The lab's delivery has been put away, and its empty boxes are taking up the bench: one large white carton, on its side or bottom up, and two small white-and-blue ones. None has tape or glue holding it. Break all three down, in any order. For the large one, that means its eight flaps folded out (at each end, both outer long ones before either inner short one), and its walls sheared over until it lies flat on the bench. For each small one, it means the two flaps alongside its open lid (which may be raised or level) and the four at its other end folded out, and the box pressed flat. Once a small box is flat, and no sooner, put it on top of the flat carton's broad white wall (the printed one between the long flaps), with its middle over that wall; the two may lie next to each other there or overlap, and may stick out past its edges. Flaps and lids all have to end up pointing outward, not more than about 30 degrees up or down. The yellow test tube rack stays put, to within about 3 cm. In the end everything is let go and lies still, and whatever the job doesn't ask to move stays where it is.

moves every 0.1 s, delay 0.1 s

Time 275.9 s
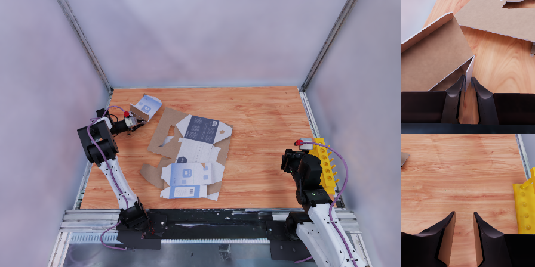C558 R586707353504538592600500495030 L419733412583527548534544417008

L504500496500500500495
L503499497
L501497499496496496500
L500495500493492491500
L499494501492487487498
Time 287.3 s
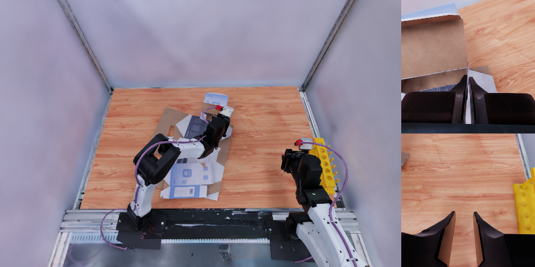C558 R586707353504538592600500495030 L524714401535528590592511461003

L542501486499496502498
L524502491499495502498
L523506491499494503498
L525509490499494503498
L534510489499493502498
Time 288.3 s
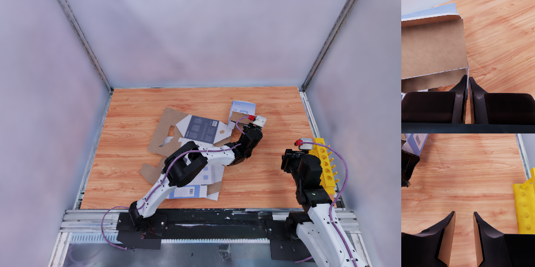C558 R586707353504538592600500495030 L557721393534527590592510462003

L528516486499493503498
L515512489499494504498
L507515491499494504498
L501515494500495504498
L502514496500495502498
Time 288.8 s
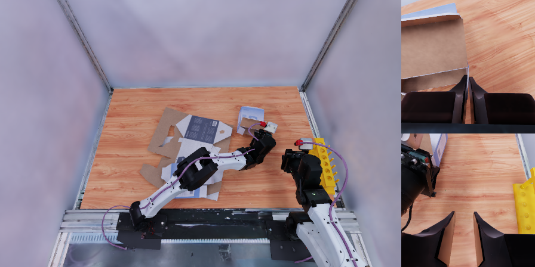C558 R586707353504538592600500495030 L568727390532528590593511464003

L503514495500496502498
L504511494501496501498
L503506494501497501498
L502503494501497501498
L502502495
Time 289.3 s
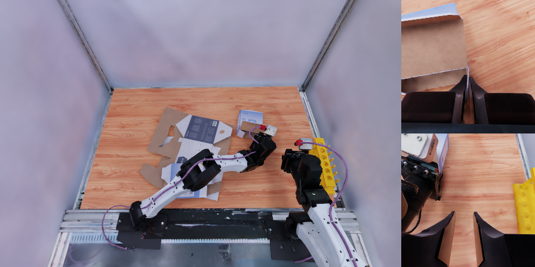C558 R586707353504538592600500495030 L568734390530530591593512465003

L502505495500497500498
L501507495
L500506495
L500506494499498502498
L500506494499498502498
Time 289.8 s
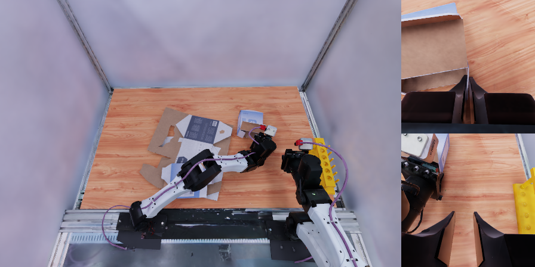C558 R586707353504538592600500495030 L569734390530529591593511466003

L499506494499498502498
L499505494499498503498
L499506494499498503498
L499505494499498503498
L499505495499498503498
L498505496499499503498
L497505498
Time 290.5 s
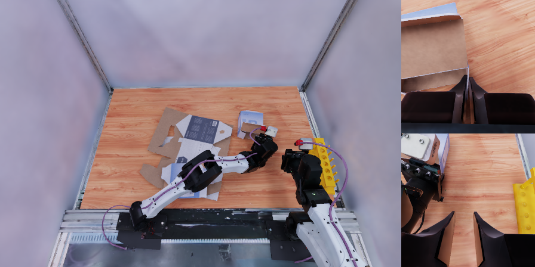C558 R586707353504538592600500495030 L569734389529529591594511467003

L497505499
L497504500
L498504500
L498504500
L499504500
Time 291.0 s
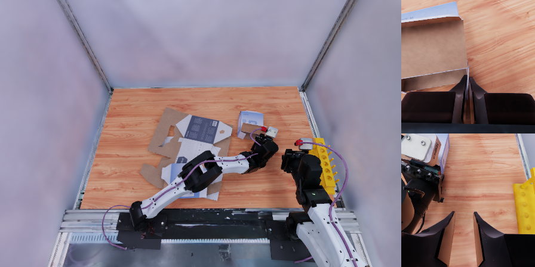C558 R586707353504538592600500495030 L569734389528529592594512468003

L499503500
L499503500
L499503500
L499503500
L499503500
L499503500
L499503500
L499502500
L499502500
L499502500
L499502500499500500524
L499502499499500500524
L499502499500500500521
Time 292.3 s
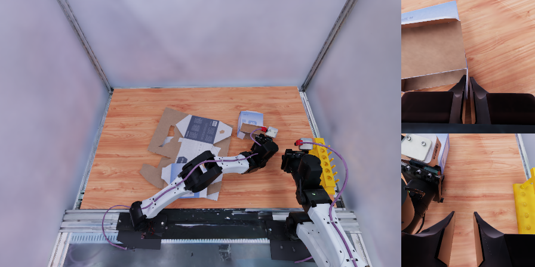C558 R586707353504538592600500495030 L569735388528530591594512468014

hold
hold
hold
hold
L495498488
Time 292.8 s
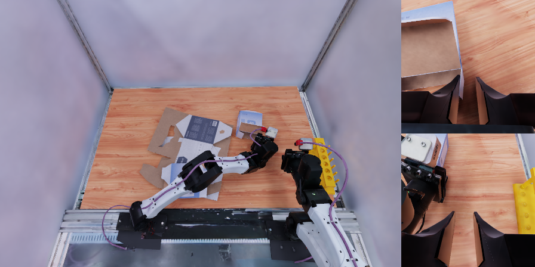C558 R586707353504538592600500495030 L569735388528529591594511467025

L491494476
L487491466
L488487458
L486478466497503494500
L483469477495505486500
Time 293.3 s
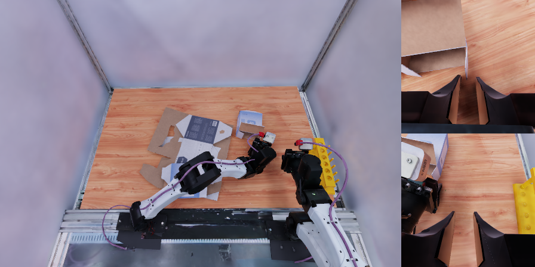C558 R586707353504538592600500495030 L564735380528531591593513467025

L479460488493506478496
L483449495493508472500
R491509508501502502500 L489442501494507468494
R482517517501505503500 L495434504496507466500
R478521521502506503500 L504429505498506466500
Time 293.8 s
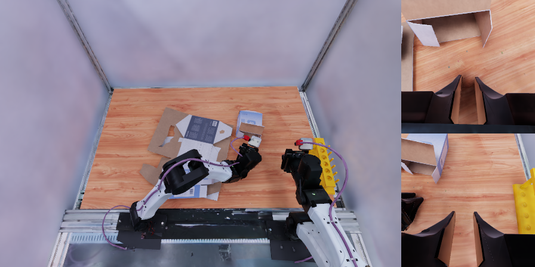C558 R585707354504537593600500495030 L551734371537541584591500459021

R478527524501509504500 L504428503499507466500
R483520526505513505500 L501428503498507467500
R485509527509513505500 L499433504499506469500
R481508529510513506506 L494435506497507470494
R480508530511514507506 L491437506496509471494
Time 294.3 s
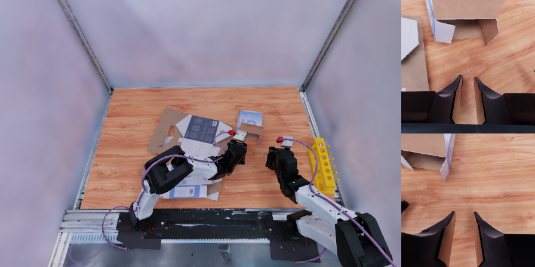C558 R575722361507544589600501491030 L544727370550541577587477456019

R481506529510513507500 L490442505496510473500
R479504532511513507500 L488442505496510473500
R477498537513513508500 L489442503496511473500
R476497536513512508500 L490444501497511475500
R484494525510510506500 L485443502496513474495
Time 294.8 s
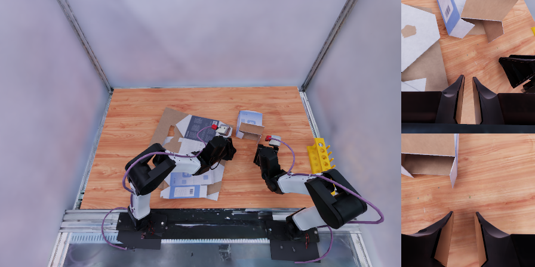C558 R566732370515543589598505481035 L532724370561543567579457456015

R493488515509508505500 L481441502495514473495
R499484510508506504500 L489445502498512476500
R499487507506504502500 L486445501498513476500
R499489505505503501500 L485446498497515476500
R499491504504503501500 L489451497500514479500
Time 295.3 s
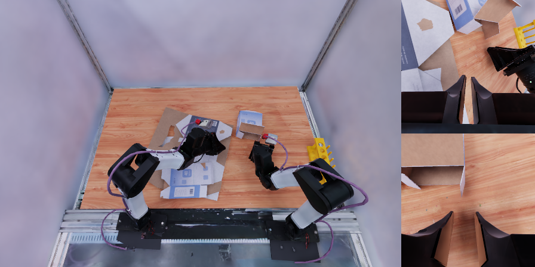C558 R564732374518539590597510477035 L520719370573541554566437459010

R498492504503502501500 L484449501500513479500
R498494503 L488450499501513480500
R499497502 L487452497501514480500
L491455499504510483500
L494455500505510484491
